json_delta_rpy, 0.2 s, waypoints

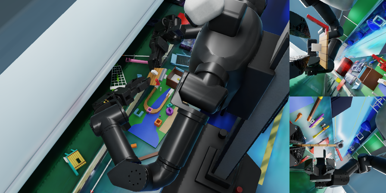R 276 -8 272, -24 96 -14, 57 26 78, 4. L 270 72 307, -25 -96 -13, 82 -14 -55, 33. Camera -68 731 1265, 26 -50 -83, -89 -46 0

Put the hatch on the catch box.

{"right": {"position": {"x": -0.1, "y": 0.1, "z": 0.0}, "rotation": {"roll": 0.0, "pitch": -0.1, "yaw": 0.1}, "grip": 0.00}, "left": {"position": {"x": -6.0, "y": -20.2, "z": -5.0}, "grip": 0.35}}
